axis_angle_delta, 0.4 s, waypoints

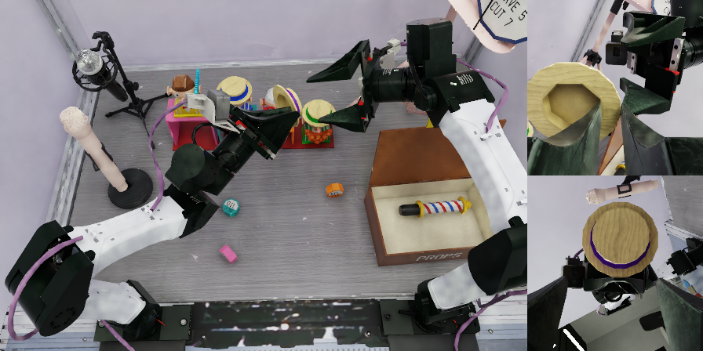R 316 -75 371, 31 88 -36, -37 -24 -90, 80. L 295 -16 357, 64 -67 36, -75 -46 47, 17. Camera -167 13 957, 49 3 -87, -2 -100 -4

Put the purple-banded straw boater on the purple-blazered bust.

right position: 0.6 0.5 -1.2; rotation: -0.07 0.90 -0.42 1.6; gripper: 8.1
left position: 0.1 0.0 -0.1; rotation: 0.47 0.84 -0.27 0.2; gripper: 0.0
